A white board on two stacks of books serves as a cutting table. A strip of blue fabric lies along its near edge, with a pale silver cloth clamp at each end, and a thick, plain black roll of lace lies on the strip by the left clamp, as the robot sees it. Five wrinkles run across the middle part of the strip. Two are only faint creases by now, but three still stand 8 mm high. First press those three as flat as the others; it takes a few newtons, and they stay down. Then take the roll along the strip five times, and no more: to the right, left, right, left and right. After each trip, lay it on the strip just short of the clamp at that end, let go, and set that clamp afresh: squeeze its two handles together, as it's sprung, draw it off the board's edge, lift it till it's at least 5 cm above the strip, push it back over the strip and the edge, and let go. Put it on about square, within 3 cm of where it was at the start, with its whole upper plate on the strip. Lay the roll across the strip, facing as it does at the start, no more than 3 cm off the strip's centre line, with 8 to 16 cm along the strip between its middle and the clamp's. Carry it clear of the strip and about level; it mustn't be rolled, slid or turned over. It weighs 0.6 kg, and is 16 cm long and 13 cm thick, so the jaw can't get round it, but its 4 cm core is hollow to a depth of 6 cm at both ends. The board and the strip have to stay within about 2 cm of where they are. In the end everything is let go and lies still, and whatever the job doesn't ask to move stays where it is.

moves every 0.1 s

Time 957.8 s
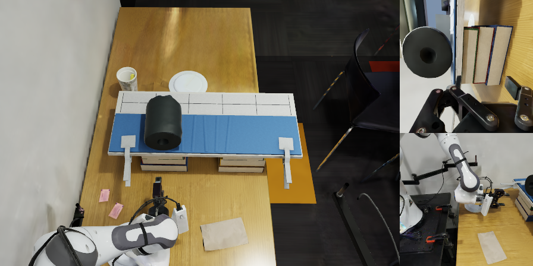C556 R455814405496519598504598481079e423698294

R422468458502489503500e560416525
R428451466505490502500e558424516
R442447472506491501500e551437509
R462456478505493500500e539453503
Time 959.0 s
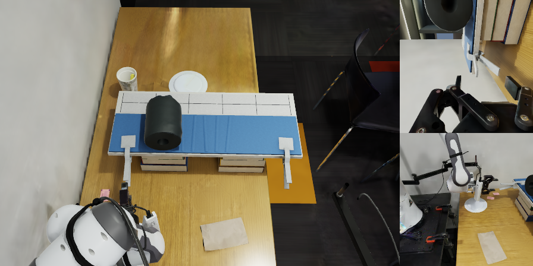C556 R430800395484513598502599487079e441675301

R500497496
R500498499
hold
hold
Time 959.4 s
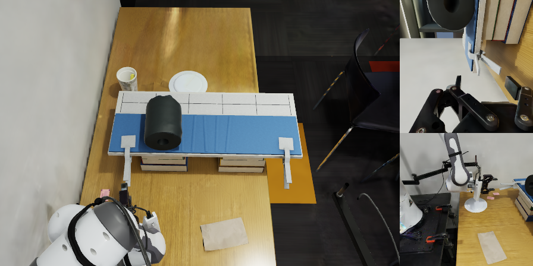C556 R430799394484513598502599487079e442674301

R500502501
R500502501
R500502501
R500502501
R500502501
R500502501
R500502501
R500515507501500500500
R500528512502500500500
R498531522505500501500
R495531529507500502500
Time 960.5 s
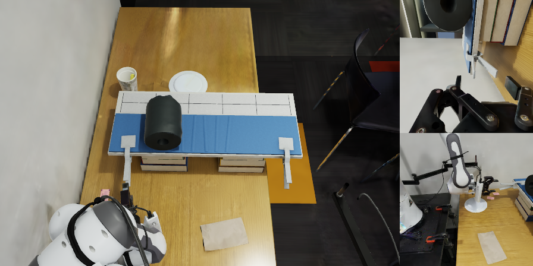C556 R430803397484511598503599490079e440679303

R493524534508500503500e478547515
R492516535508500503500e480543511
R493510534507500503500
R494506532507501503500
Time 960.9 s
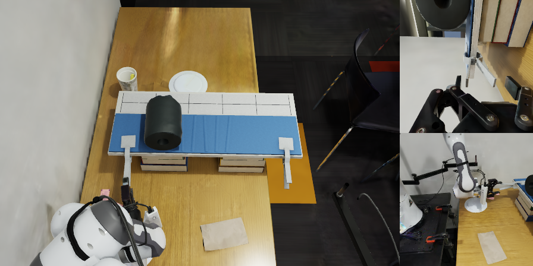C556 R429807405483504598503600496079e437688307

R496503523505501503460
R498501515503501503460
R501500508502501503460e488510493
R502498505501501503460e488507491
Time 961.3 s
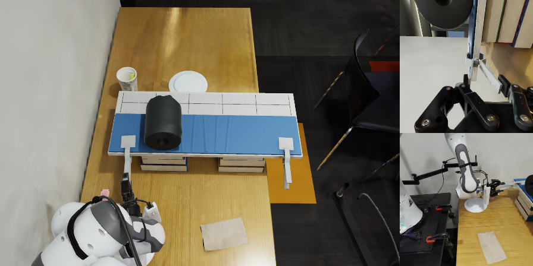C556 R428806410483501598502600500053e436691308

R502498502501501502460
R501499499500501502460
R500499498500501502461
R500498497500501502471
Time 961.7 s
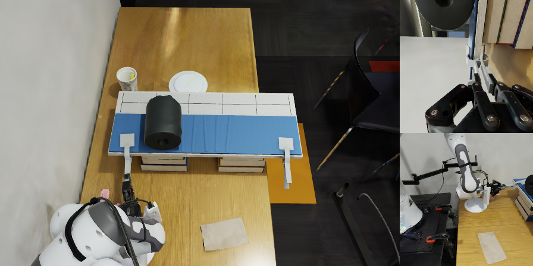C556 R428806410483501599502600500021e435691307

R501492488497501502479
R503485479494501502479e494475474
R504478463491501503479e499459465
R506473449488502503490
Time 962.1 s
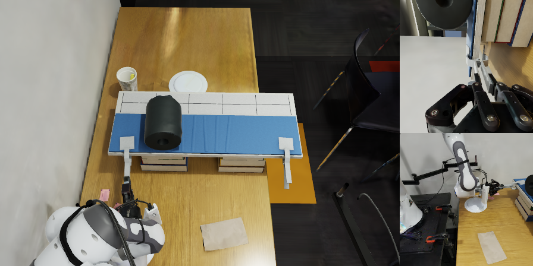C556 R428805405482506598502600495021e434687304

R510474437489502503490
R515476431492502503490
R519479435495502503490
R520483441497502503490
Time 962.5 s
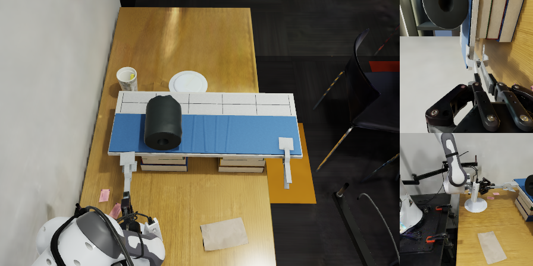C556 R431802387482515597503599486021e436676295

R516470459501502503490
R512457474504502503490
R507440488508502503490
R505428496510503503490
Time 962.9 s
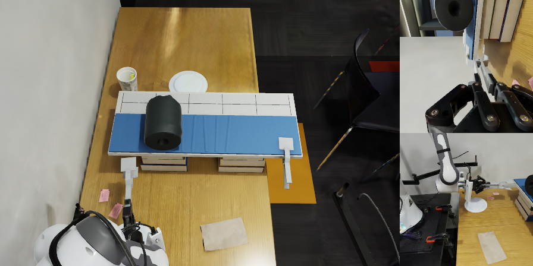C556 R434794380482512598501599488021e440668290

R504424500510503501490
R504424501510503501490
R503436499508502501490
R503449496507502501490
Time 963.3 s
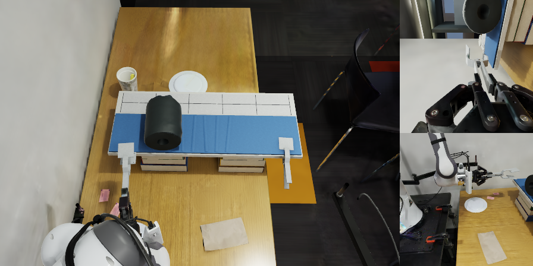C556 R434776382484503599500600497021e450658285

R502465494504501500490
R501476494501500500490
R500493496499500500490
R499506497496500500490e497499494
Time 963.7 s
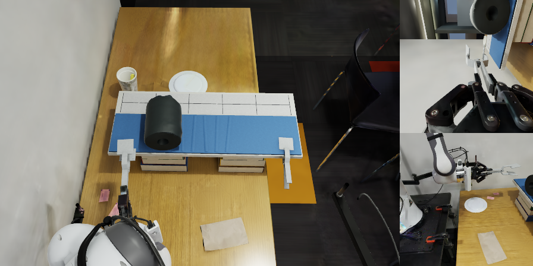C556 R435772380484502599500600498021e454655283

R498528498494501500490
R496545500492501500490
R495561504492501501490
R492571508492501502490
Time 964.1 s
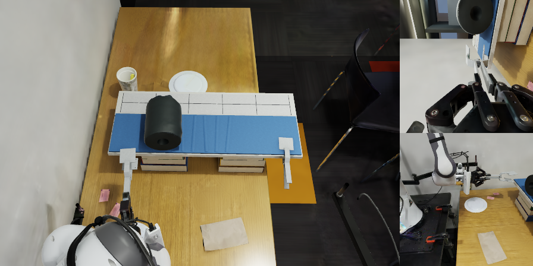C556 R435783379484511598502599489021e448659285

R490570512495501502490
R491567516497502502490
R494548515499503503490
R497529513501503503490
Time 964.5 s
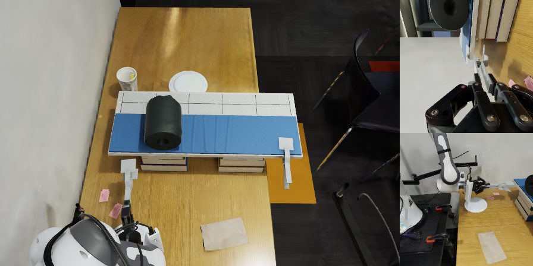C556 R432800380483516597503599485021e436672290

R498513511502503503490
R499502509502503503490
R500497507502503503490
R501496506502503503490
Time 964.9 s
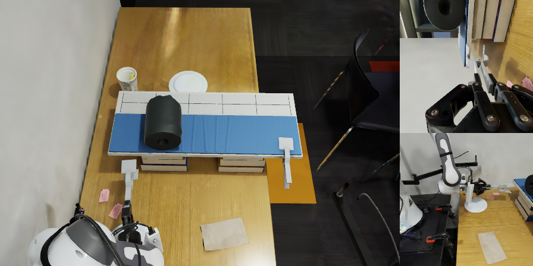C556 R432802382484515598502599485021e434675291

R501498504501502503490
R500499502
hold
hold
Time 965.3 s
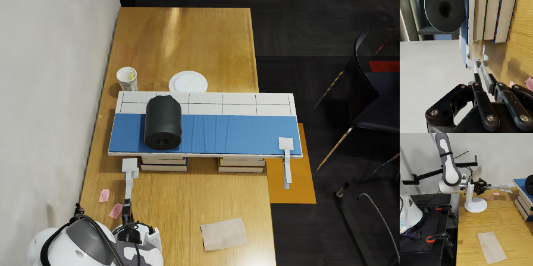C556 R432802382485514598499599485021e434676291

hold
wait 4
R495500509
R491501518
R489503530501500499490
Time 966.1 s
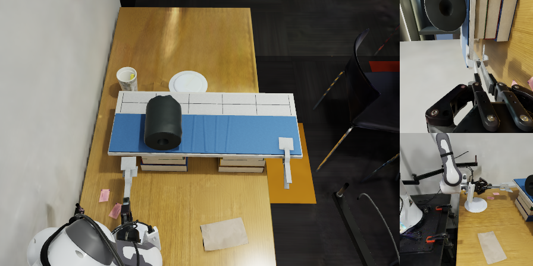C556 R431801385485513598498599487021e433677292

R489506540
R490511547502500497490
R490515552504499496490
R492518551506499496490
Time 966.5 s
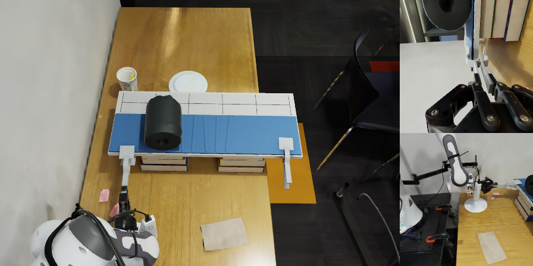C556 R428802397486508599496600491021e432682296

R494520549506498496490
R495518541507498496490
R496515535507497496490
R498508524505497496540
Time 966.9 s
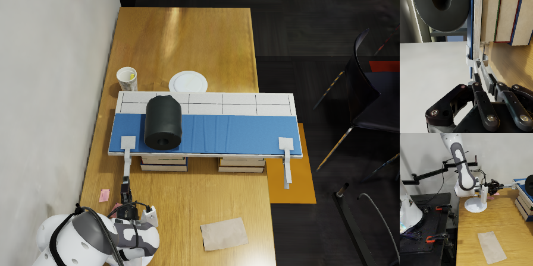C556 R427806408487502599497600498021e430691301

R499502515503498496540
R499497508501498497540
R498495504500498497540
R498495501500498497538
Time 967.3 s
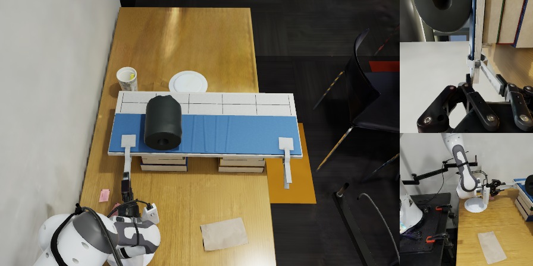C556 R428806410486499599498600501053e430694302

R498496499499498497529
R499497492495498497521
R499497486491498496511
R501495475488498496500e506467483
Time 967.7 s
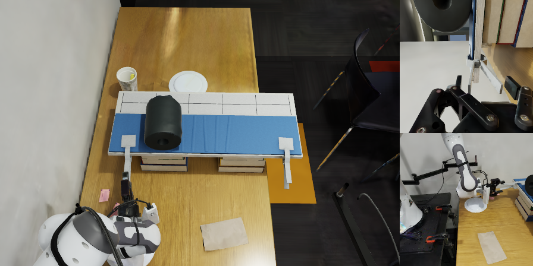C556 R428806410486501599498600499078e430693302

R503493466486499495500e508459478
R504487458488498496500
R505483452490498496500
R519475464493499496500
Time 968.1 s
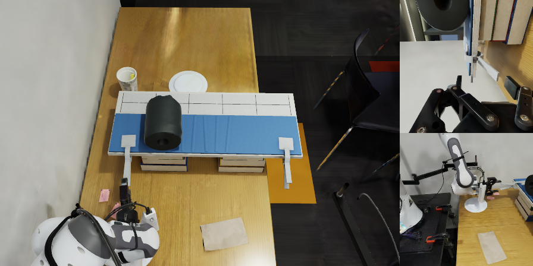C556 R428804401486509599499600491078e431685297

R533469479495501497500
R548460499498504497500
R556454513501507498500
R557453524503509499500
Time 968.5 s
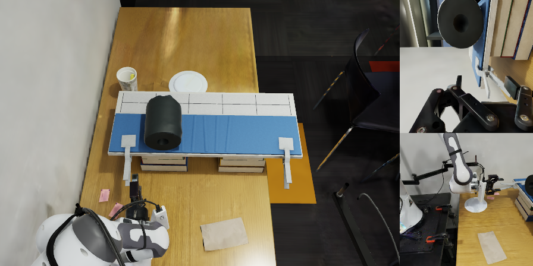C556 R441793402492506599500600494078e435677296

R555454531503510500500
R550458540504510500500
R545461548504510499500e518489510
R530472545501506499500e513495510
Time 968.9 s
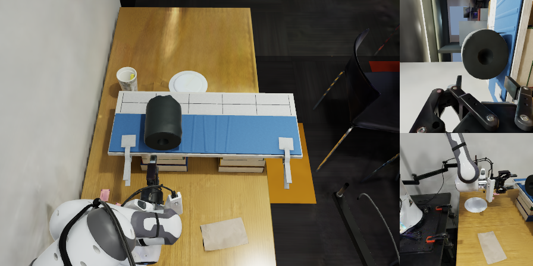C556 R457780415503498600498600502078e441673298

R517483540498503498500
R506494525497500497500
R501501514496499497500
R499505506496499497500
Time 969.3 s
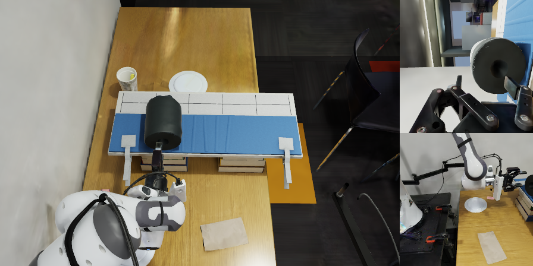C556 R461775422505497600497600503078e443673300

R498506503496499497500
R498506502496499496500
R499506502496499497500
R499504502497499497500
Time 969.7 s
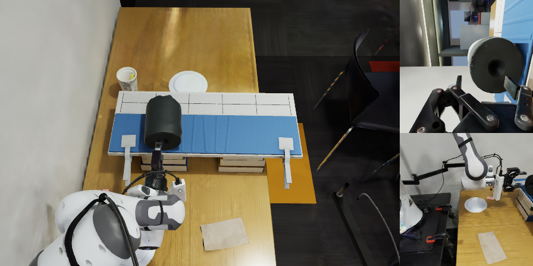C556 R460777422505499600499600501078e443673300

R500502502
hold
hold
hold
